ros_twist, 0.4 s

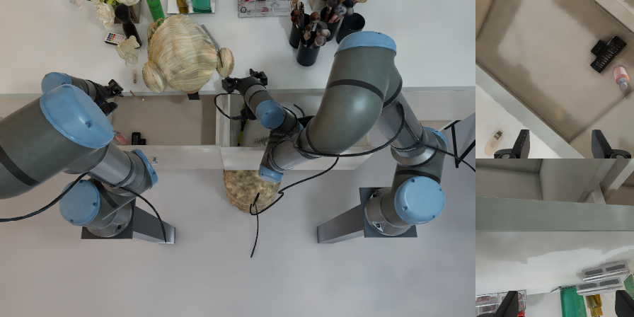R 487 28 49, 77 32 -55, -30 94 14, 87. L 389 463 42, 32 -13 -94, -57 76 -30, 61. Camera -160 16 1117, 30 1 -95, 0 -100 -1

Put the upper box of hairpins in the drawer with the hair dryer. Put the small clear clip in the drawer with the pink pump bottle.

right_twist: {linear: {x: 0.136, y: 0.132, z: 0.011}, angular: {x: -0.06, y: -0.36, z: 0.58}}
right_gripper: {position: 0.087}
left_twist: {linear: {x: 0.094, y: -0.053, z: 0.036}, angular: {x: 0.58, y: -0.68, z: -1.02}}
left_gripper: {position: 0.061}
